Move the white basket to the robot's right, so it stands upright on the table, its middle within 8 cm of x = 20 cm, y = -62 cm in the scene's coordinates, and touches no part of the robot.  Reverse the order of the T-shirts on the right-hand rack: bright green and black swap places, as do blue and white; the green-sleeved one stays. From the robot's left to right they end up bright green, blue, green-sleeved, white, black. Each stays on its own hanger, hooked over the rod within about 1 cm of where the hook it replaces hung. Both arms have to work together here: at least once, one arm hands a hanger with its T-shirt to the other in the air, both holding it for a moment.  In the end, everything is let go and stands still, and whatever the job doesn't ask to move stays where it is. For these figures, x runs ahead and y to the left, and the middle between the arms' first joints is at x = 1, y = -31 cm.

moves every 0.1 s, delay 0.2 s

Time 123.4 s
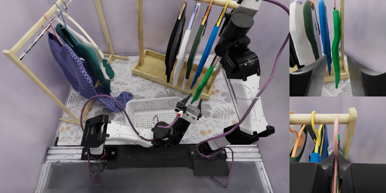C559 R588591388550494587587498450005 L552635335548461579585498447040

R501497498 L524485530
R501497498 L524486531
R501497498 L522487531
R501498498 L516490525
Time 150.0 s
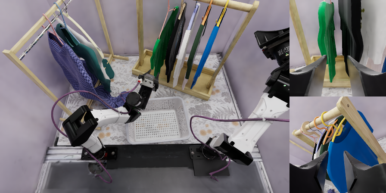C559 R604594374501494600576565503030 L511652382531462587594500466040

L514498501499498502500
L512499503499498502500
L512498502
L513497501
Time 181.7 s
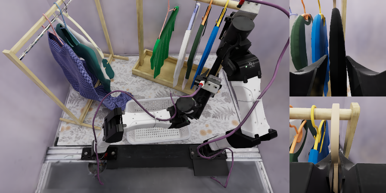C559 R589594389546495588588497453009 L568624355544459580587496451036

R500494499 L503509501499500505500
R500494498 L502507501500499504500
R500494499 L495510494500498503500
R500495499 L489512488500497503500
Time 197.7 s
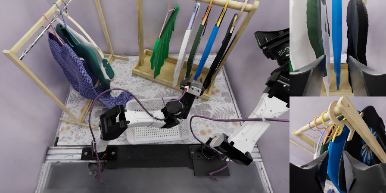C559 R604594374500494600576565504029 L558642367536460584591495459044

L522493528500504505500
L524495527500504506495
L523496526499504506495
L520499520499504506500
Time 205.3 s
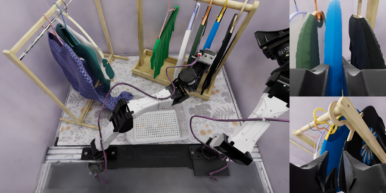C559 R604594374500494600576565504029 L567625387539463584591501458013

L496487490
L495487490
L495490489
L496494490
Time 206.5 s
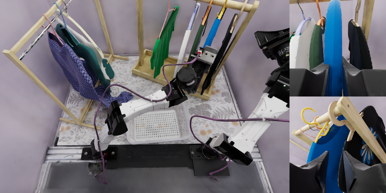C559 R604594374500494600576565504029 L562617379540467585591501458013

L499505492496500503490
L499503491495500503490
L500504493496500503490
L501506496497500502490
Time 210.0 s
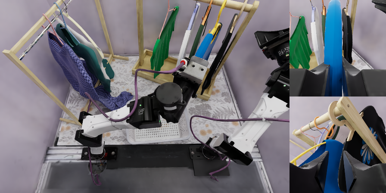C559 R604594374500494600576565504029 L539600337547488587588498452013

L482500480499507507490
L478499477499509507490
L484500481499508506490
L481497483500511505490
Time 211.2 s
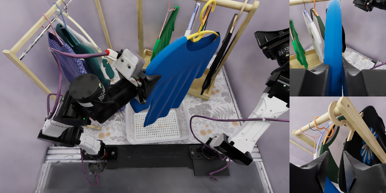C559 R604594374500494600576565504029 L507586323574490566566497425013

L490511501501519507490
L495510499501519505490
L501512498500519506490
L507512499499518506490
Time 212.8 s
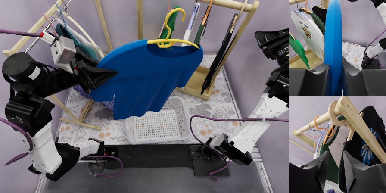C559 R604594374500494600576565504029 L478586327590492543543501410013

L475497532497492501490
L472498541498486500490
L469500550498482499490
L473506555497480498490
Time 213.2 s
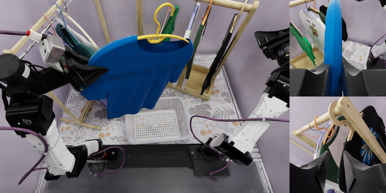C559 R604594374500494600576565504029 L471584329585492551552505415013

L477511558496480497490
L485516556495481496490
L491519554495482497490
L496521551496482498490
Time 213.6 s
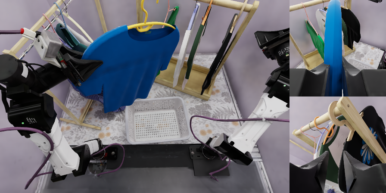C559 R604594374500494600576565504029 L468585336578490562563504422013

L499520550497482500490
L502519549498482501490
L505517549499481502490
L508516549500481502490
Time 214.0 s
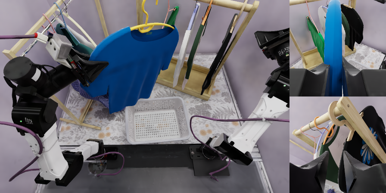C559 R604594374500494600576565504029 L471590339575490566566499425013

L511516548500481502490
L515514547501480502490
L519512546502479502490
L527511546504480501490
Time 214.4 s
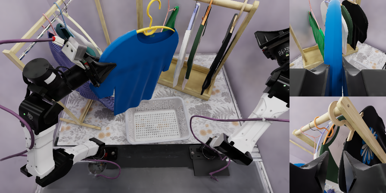C559 R604594374500494600576565504029 L476597343570493571571497430013

L533511546504481501490
L527507543504483500490
L529505543505484500490
L534506541505486499490
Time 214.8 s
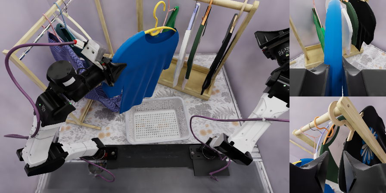C559 R604594374500494600576565504029 L484602349563495577577499436013

L533506535505489500490
L537507536505490499490
L539507538506490499490
L533506535506490499490
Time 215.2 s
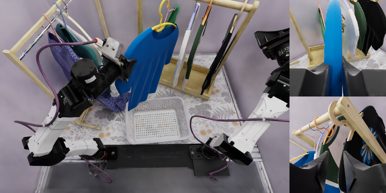C559 R604594374500494600576565504029 L492605356557494582582500443013

L537510538506491499490
L537512540506491499490
L531509534506493499490
L532511536506493499490
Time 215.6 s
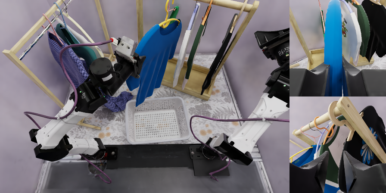C559 R604594374500494600576565504029 L500607363552490585586500448013

L532513537506493499490
L533513540507493498490
L533516542507493498490
L529518541507493499490
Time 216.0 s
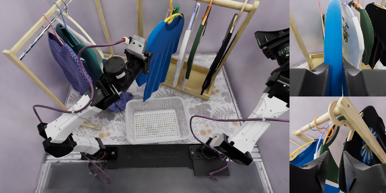C559 R604594374500494600576565504029 L507609370547485587588500452013

L524516540507493499490
L521512538507494498490
L519511537507494498490
L516511530506495499490
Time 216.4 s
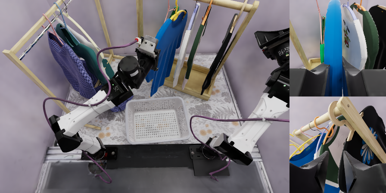C559 R604594374500494600576565504029 L514613379544481588590501456013

L515513528506495500490
L514515526505496500490
L514515527505496500490
L512516525504496501490
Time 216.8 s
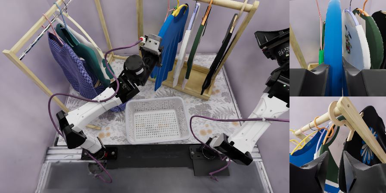C559 R604594374500494600576565504029 L517613383541476588591500458013

L512517524503496502490
L512517522503496502490
L512517522502496502490
L511518523502496502490
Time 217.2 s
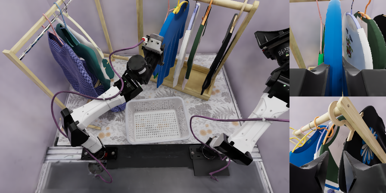C559 R604594374500494600576565504029 L518614387539473588591499459013

L510518524502496502490
L508517522502496502490
L507515518502497502490
L507514515502497502490
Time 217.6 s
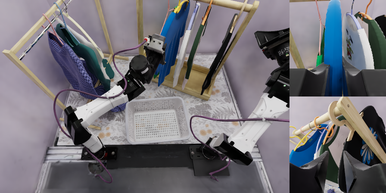C559 R604594374500494600576565504029 L520615389538472588592499460013

L507514514501498502490
L507516515501498503490
L507517515500498504490
L507517514500498504490
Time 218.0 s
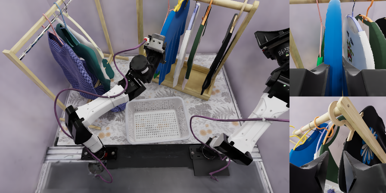C559 R604594374500494600576565504029 L520614390537470588592498460013

L506514509499499503490
L503506503
L499497499
L497492497
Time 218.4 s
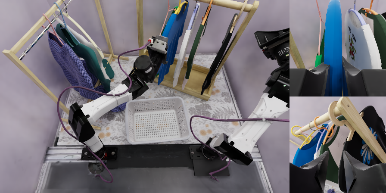C559 R604594374500494600576565504029 L522620394537472589592502462013

L498493498
L498494498
L498494498
L498494498
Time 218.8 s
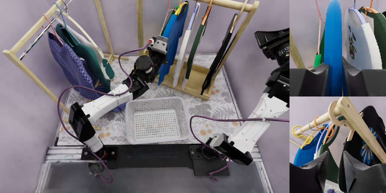C559 R604594374500494600576565504029 L522620394537472589592502462013

L498494498
L498494498
L498494498
L498494498
L498495498
L498495498
L498495498
L498495498
L499496499
L500498499
hold
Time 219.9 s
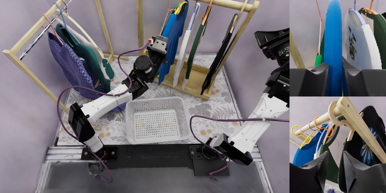C559 R604594374500494600576565504029 L521619393537471589592501462013

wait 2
L504503505502500500490
L507506510504501500490
L510509516505501499490
L512515521506501500490
L516522523504500501490
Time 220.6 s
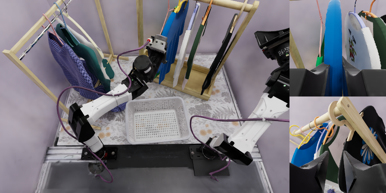C559 R604594374500494600576565504029 L521616394536468587592500462013

L516524522503500501490
L515521518
L513519517502501501490
L512518516
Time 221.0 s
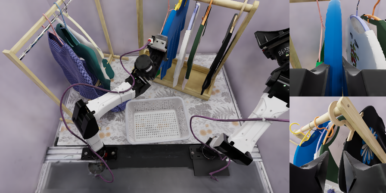C559 R604594374500494600576565504029 L523619399535465587593500462013

L511518516
L511519514
L512518513
L511518512
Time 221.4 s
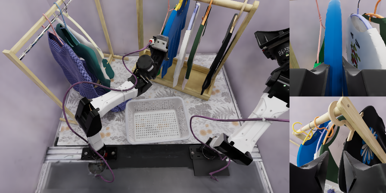C559 R604594374500494600576565504029 L524622402535464586593500462013

L511519513
L511521513
L510523514
L510524513
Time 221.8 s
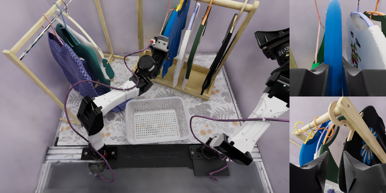C559 R604594374500494600576565504029 L525624404536463586592500462013

L510524512
L509525510
L509524509
L508526508
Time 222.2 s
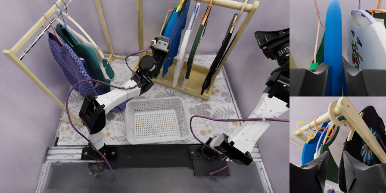C559 R604594374500494600576565504029 L526625406535462586592500462013

L508530509
L509534509498500503490
L509536509498500504490
L510537509497500505490
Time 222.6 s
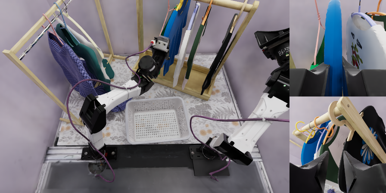C559 R604594374500494600576565504029 L526624406535460585592499462013

L509535509496500505490
L509532508496500505490
L508531507497500505490
L508531508497500505490
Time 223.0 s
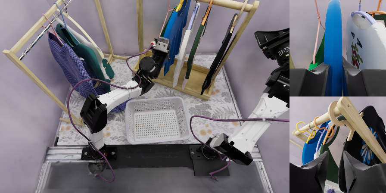C559 R604594374500494600576565504029 L526625407534459585592499462013

L508529507497500505490
L506522506497500504490
L502510502
L500503500
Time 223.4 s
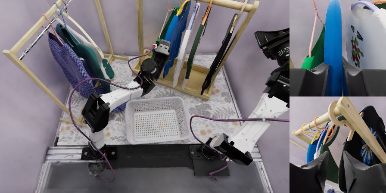C559 R604594374500494600576565504029 L528633408536462585592501462013

L500503500
L500503500
L500503500
L500503500
L500502500
L500502500
L500502500
L500502500
L500502500
L500502500
L500503500
L500502500
L500502500
L500502500
L500502500
L500502500
L500502500499500501524
L500502500499500501524
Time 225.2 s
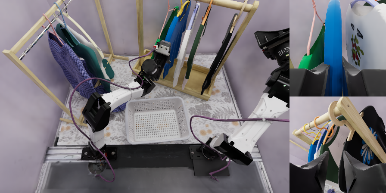C559 R604594374500494600576565504029 L528633408536462585592501462013

L500502500500500500522
L499496499
L499492499502500497500
L499490499503500497500
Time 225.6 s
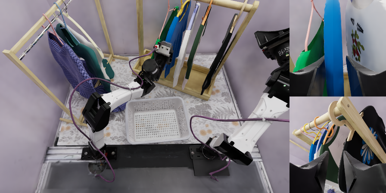C559 R604594374500494600576565504029 L528636409537466587592503462036

L499490499503500497500
L494494491503499497500
L490499484502499498500
L484508473
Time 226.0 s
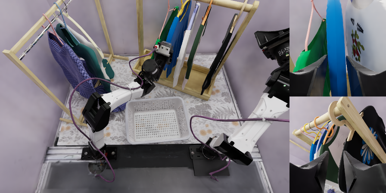C559 R604594374500494600576565504029 L528635409537465586592502462036

L481509464
L483502468502498497500
L484501466502498496500
L483504466502497497500
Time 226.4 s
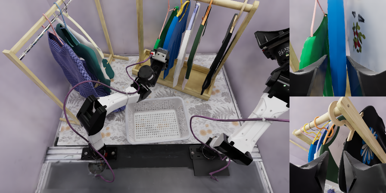C559 R604594374500494600576565504029 L523640400537466586592504462036

L484511469500497498500
L480512469500495499500
L478511469500494498500
L478514472499493499500
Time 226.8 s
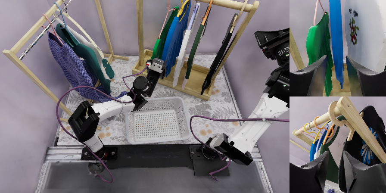C559 R604594374500494600576565504029 L519642390537464586592503462036

L496512474498494498506
L514511476498494497506
L523513480497495498505
L529516486496495499500
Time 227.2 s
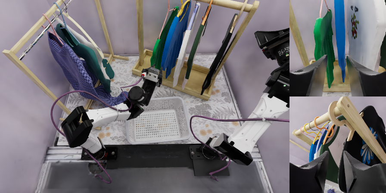C559 R604594374500494600576565504029 L515644381532463587594501465041

L528514494496495500500
L525506498497495499500
L522502498498496498500
L518502498499497499500
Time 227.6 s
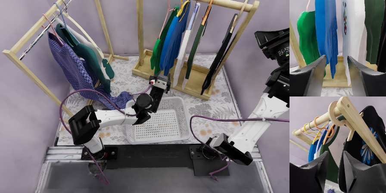C559 R604594374500494600576565504029 L525649375532466588594500466042

L517503498
L516504499
L516504498498499500500
L515504498
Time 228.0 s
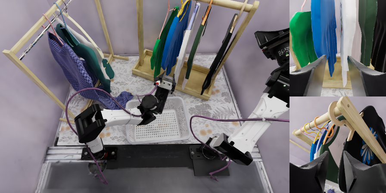C559 R604594374500494600576565504029 L529648374530465589595499467042

L515505498
L516505498
L515507499
L512507500
